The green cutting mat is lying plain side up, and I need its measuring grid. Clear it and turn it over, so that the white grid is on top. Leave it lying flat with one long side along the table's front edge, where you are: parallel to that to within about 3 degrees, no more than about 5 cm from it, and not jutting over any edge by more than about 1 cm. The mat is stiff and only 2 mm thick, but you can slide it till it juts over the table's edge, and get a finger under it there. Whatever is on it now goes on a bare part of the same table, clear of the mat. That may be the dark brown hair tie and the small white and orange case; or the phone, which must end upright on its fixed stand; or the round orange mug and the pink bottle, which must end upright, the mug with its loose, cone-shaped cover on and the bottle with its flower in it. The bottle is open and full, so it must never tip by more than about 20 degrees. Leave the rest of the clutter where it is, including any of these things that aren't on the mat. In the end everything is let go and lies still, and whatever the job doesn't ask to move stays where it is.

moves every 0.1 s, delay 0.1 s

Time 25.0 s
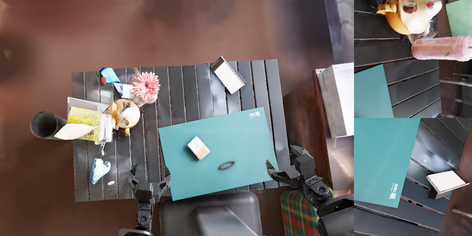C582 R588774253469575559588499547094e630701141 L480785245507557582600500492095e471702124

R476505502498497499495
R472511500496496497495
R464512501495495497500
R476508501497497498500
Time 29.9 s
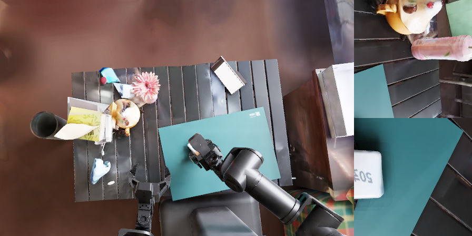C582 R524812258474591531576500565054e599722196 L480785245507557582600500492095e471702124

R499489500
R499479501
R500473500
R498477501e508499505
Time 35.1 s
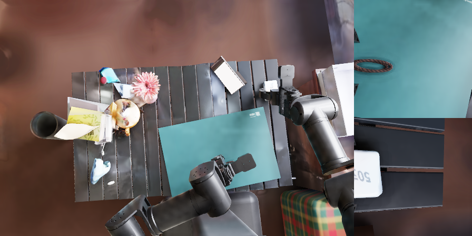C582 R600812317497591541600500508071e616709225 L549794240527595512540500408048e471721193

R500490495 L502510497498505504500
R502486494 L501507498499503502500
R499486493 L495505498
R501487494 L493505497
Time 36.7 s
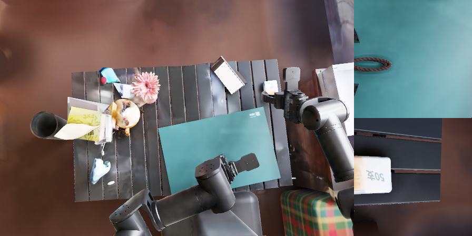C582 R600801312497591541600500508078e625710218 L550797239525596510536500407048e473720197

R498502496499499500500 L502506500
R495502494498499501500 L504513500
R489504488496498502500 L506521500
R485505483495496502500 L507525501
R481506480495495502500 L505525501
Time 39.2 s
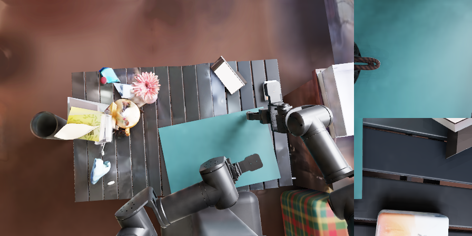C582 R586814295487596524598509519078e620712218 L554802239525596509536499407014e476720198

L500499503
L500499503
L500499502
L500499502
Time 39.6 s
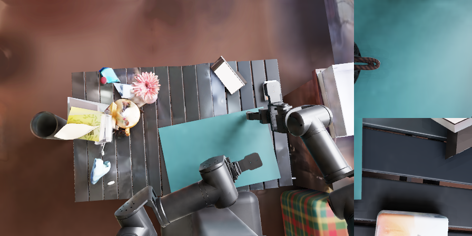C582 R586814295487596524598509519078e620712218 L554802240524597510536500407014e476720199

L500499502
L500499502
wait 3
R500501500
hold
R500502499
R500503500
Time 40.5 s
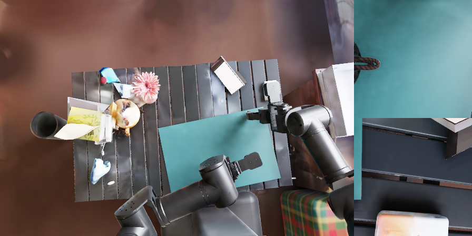C582 R586814295486596524598509519078e620712218 L554802240525596510537500407014e476720199

R500503500
R500503500
R500500500
R500500500
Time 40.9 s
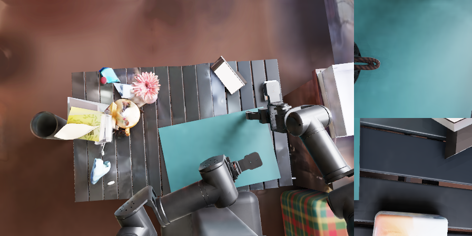C582 R586815295486596524598509519078e620712219 L554802240525596510537500407014e476720199

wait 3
R498501499 L491500499500497500490
R496502499 L482500498500493500490
R493502498500499500500 L471503495499489501490
R491502497 L466503493499487500490
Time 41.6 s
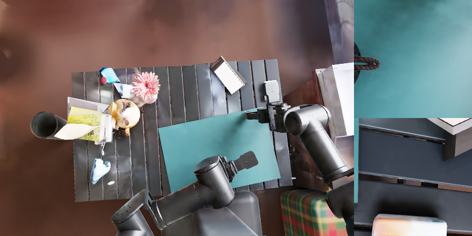C582 R585815295486596524598509520079e619712219 L549802240524596512543501410014e473721195

R490502496 L466503493499488500490
R487502495500498500500 L466503493499488500490
R485501495 L466502494499487500490
R482501495499497501500 L464503493499487500490
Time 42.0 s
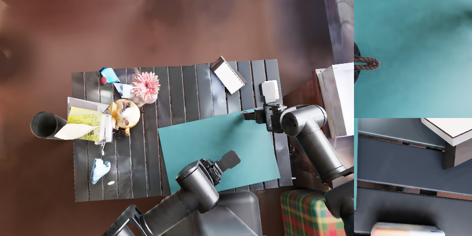C582 R582815295487596525598508521079e617712219 L535802239521596516558500419014e467721184

R481501496499497501500 L464502492500487500490
R481501497499497501500 L464502492500487500490
R481501497499497501500 L465503492499487500490e488495474
R481501497500497500500 L464503493499487500490e489494476
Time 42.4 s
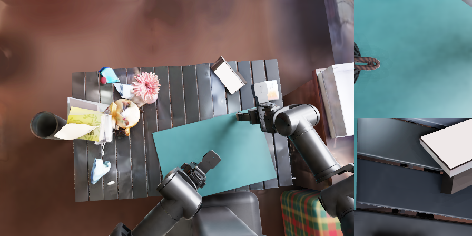C582 R575815295486596524597508524080e614713220 L521803237518596519573500431014e463720171

R480501497500496500500 L462502495500487500490
R480501497499496501500e494497507 L464502494500487500490
R481501498499497501500e495496508 L464502493499487500490
R483501498500497500500 L463502493499486500490
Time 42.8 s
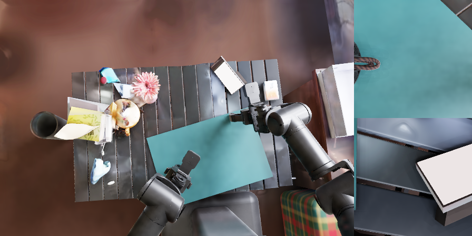C582 R568815295485596523595508529080e611712222 L506803236514596522584500446014e460718162

R483501498500497501500 L464502494500487500490
R481501497499497501500 L465502493500487500490
R481501497499497500500 L464502493499486500490
R481501497499496501500 L464502493499487500490
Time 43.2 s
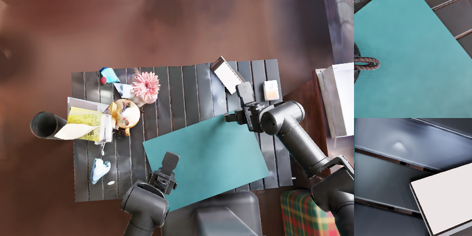C582 R562815295484596523594508532080e608711225 L492803234510596524593500463014e460716153

R482501497499496501500 L464502494500487500490e498494486
R482501498500497500500 L464502494500487500490
R481501497500497501500 L462503493499487501490
R485500497e495496507 L464503493499487501490
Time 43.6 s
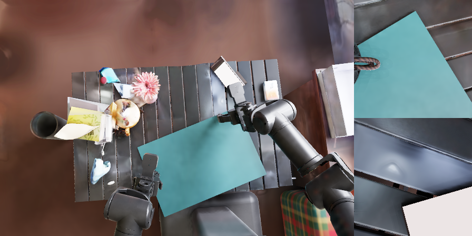C582 R556815295483596522593508537080e604710227 L477804233505596526598500481014e460714147

R489499498499498500500e497495508 L464503493500487500490
R493499499 L464502494500487500490
R498489499 L464507493499488500490
R502480498 L465511494499489500490
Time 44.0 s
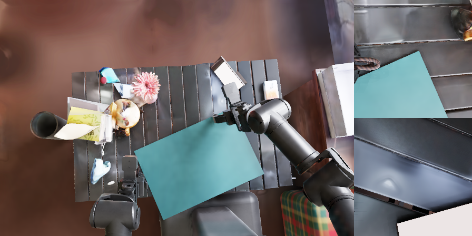C582 R552814294483596521592508539079e602709228 L463805231500596527600500500014e462713144

R504484501 L477509495499493500490e493497499
R506480498 L488510497e490496501
R510471493 L489514498
R510473496e524500493 L494514497
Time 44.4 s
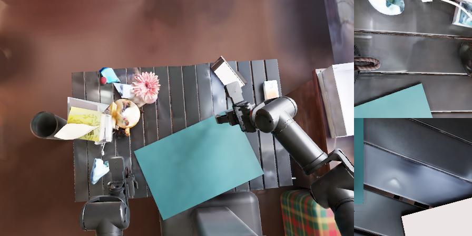C582 R554806292483596520592508539079e608710226 L454808230498597526600500508014e460713144

R516480495e526500491 L500509498
R527485492501501500500 L503506499
R532486491 L503505499
R532486490500502500493 L504504498500501500524
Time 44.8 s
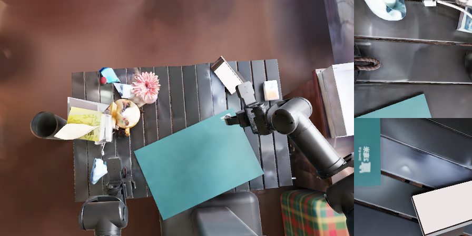C582 R562798290482596521592508538079e619710222 L452811230498597526600500509014e460713145

R532486492500503500493 L504502498500501500524
R532487492500503500495 L504502497499501500520
R521492494 L505502498499501500508
R521492494501501500495 L505497497
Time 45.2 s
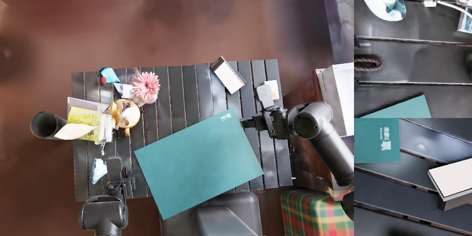C582 R575793286483596521593508535073e630709216 L452812230497597526600500509035e460712145

R527488492501502501495 L503492496
R535487491e531487487 L501489495
R521492494e521489494 L497492497
R522492495500501499495 L498489495500499499500
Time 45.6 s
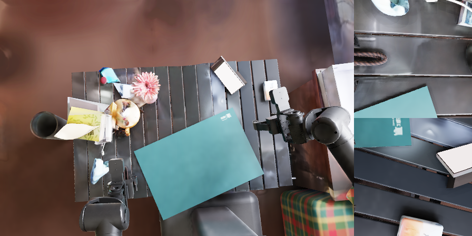C582 R586788283483596522594509533068e639706211 L454809228498597526600500507036e459712143

R526489491499502500500 L500484492500499497500e492491490
R535487492 L499481491500500497500e490490489
R521492494 L494488493
R520492493501502500500 L500494493500500495500
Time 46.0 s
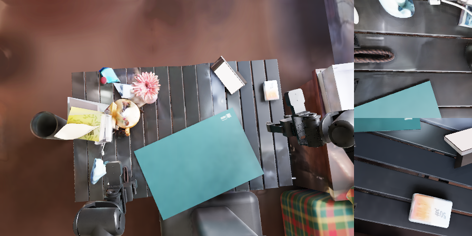C582 R596784280484596522595509531064e647701207 L455803226502597526600496507036e457709140

R526488491 L505496490499500491500
R534487491500502500500 L502495488499500491500
R520491495 L499497491499500494500
R521492494500502500492 L498499490499500494507
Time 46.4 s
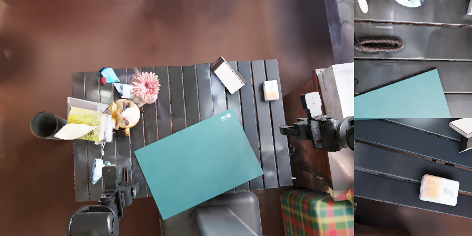C582 R607780277484596523595509528064e655696202 L458801222514596525599484507036e455706138

R526488491500502500492 L504498489499501491507
R534487491500502499493 L503498486498501490505
R519492494 L500499492499500494500e487491499
R521492494500501500495 L499499492499500494500e487491499
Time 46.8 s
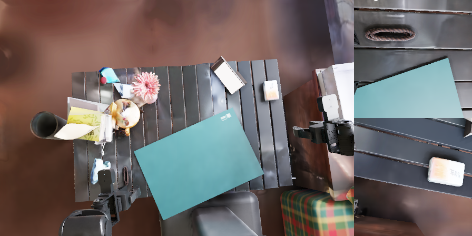C582 R617776274485596523596509526057e661688198 L460800219527593523596471505043e451703137

R526488491500502500500 L503498488499501490500
R534486491 L503498486498500489500
R520492493 L499500491498500495500
R521492494500501500495 L500499493499500494506
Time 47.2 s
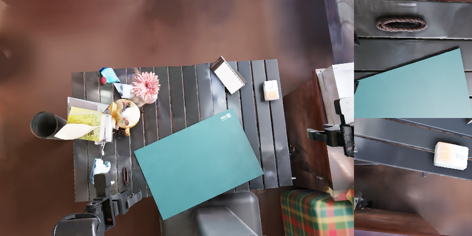C582 R627772271486596523597508524053e667679194 L463800215539589521591459505043e446700137

R527489492500502501495 L505497490499501490506
R534487491500503499500 L504499486498501490500
R520493492 L503500490499500494500
R519493492e505485491 L507500486498501490500
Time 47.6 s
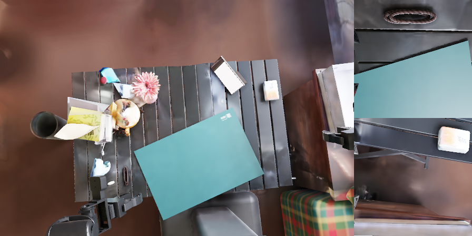C582 R638768269487596524597508521048e671669190 L464799212550584521585448505048e443697137

R524489492500501500500e503490484 L513497482498502484500
R519492496 L505501486498501491500
R505498498 L507502486498501490506
L512499484498502484506
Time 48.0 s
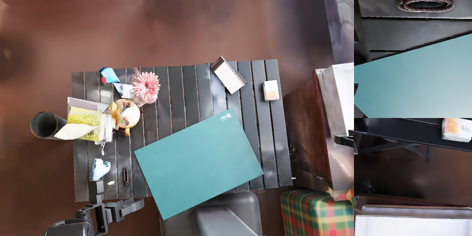C582 R645765266487596524598508519048e672666187 L468797207564574519575434504049e440696139

L509508486497502483505
L507514492497502484500
L503511496498501491500
L502510498499501493500
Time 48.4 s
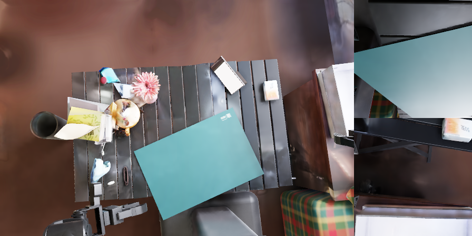C582 R645765266487596524598508519048e672666186 L472800203580558515558419504054e437698146

L503509499499501492500
L503510499498501493500
L503508499499500494500
L503507499499500495500
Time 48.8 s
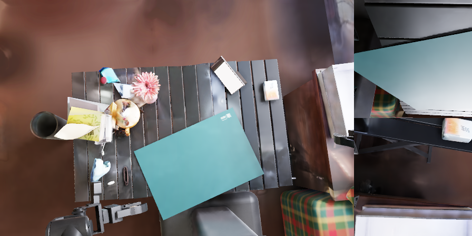C582 R645765266487596524598508520048e672666186 L473803202586549514549413505054e438702152

L502506498499501495500
L502506500500501494500
L503507499499501495500
L502505499
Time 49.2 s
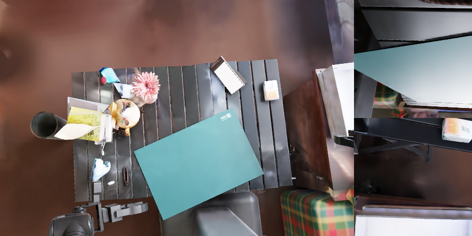C582 R645765266487596524598508520048e672666186 L474805202590542513542409505054e439706157

L501502500
hold
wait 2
L506506500
L510511502
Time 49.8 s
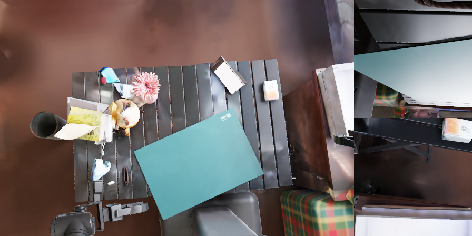C582 R645765266487596524598508520048e672666186 L474806202590541512541409505054e441707160

L519515504
L524517506
L528512505
L528507505
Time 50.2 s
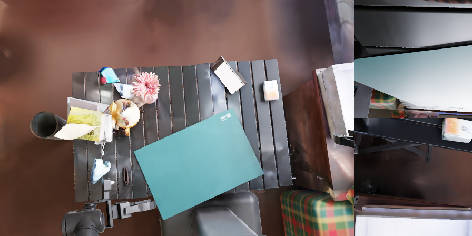C582 R645765266487596524598508520048e672666186 L482812204590541512541409505054e446711162

L525503503500500498495
L522501501500500497495
L511496501501500496474
L504492501501500495476
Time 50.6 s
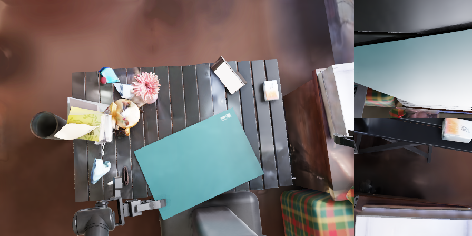C582 R645765266487596524598508520048e672666186 L492813205592538512538408505048e449713162

L499490500500500494463
L498487501501500493474
L499479503500499493476
L501472502498499492487
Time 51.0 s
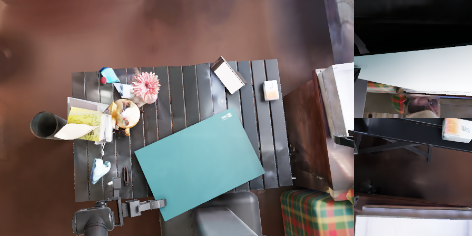C582 R645765266487596524598508520048e672666186 L492808205595530513529404505010e449713163

L503466502498500494492
L502463503498500496494
L502470503
L501478503499499499500
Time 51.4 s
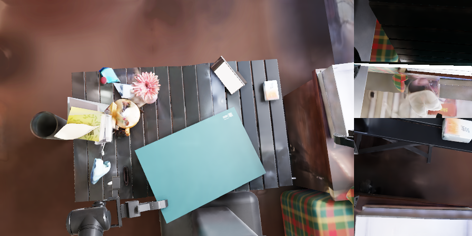C582 R645765266487596524598508520048e672666186 L494795205597522512521403508003e444709158

L499488502
L497495502
L497499502
L497499502
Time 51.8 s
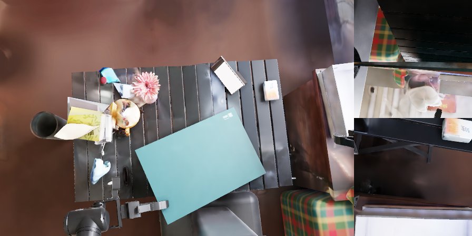C582 R645765266487596524598508520048e672666186 L495791206597521512520403509002e443708156

L497499502
L497499502
L497499502
L498499502
hold
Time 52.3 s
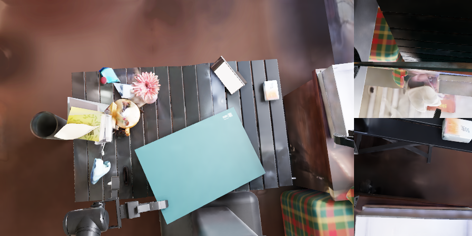C582 R645765266487596524598508520048e672666186 L494791206597521512520403509002e443707155

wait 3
L501497502503501502498
L501494504506502503498
L502490509511504505498
L503486512515506506498
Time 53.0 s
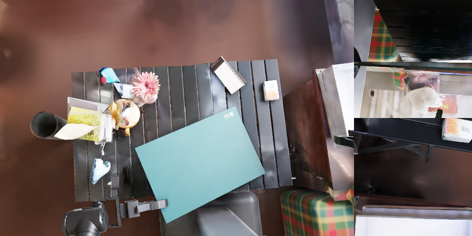C582 R645765266487596524598508520048e672666186 L494789207596524512524403503002e442706154

L504485515517507507498
L505486516517507507498
L505486516517507507498
L506487516517506507498
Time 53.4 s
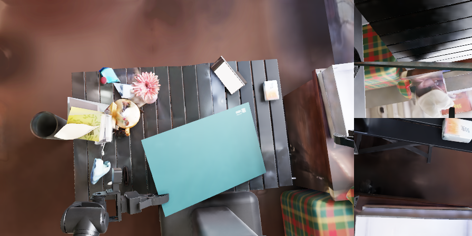C582 R645765266487596524598508520048e672666186 L496783213595531509533408478002e439703151

L506488517517506507498
L506488517517507507498
L506489518518507507498
L507489517518507506498
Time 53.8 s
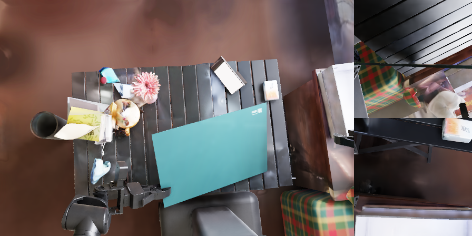C582 R645765266487596524598508520048e672666186 L497779220592539509538420453002e438701149

L508490517517507506498
L508491517517507506498
L509492516517507506498
L510493515517507505497
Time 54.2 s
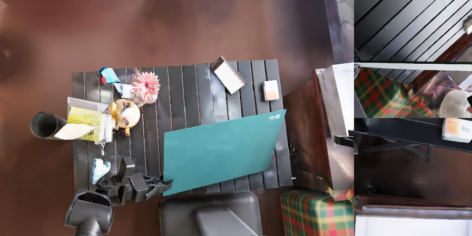C582 R645765266487596524598508520048e672666186 L499775227589545511539439431003e437700150

L510495516518507506497
L509496516518507506497
L509496515517507505497
L508497515517506505496
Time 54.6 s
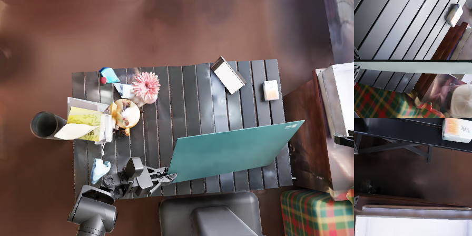C582 R645765266487596524598508520048e672666186 L502772234586549514535462414004e436700151

L508499516517506506496
L507500516517506506496
L507501515517506505495
L507502515517506504495
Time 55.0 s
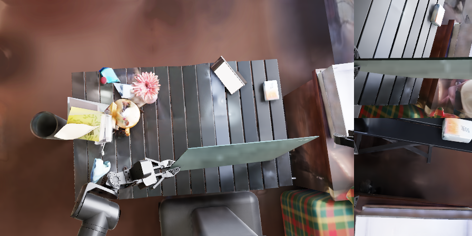C582 R645765266487596524598508520048e672666186 L504770241584551518528488405006e437702153

L507503515517507504494
L507503515517507504494
L506504515517506504494
L506504515517506504495
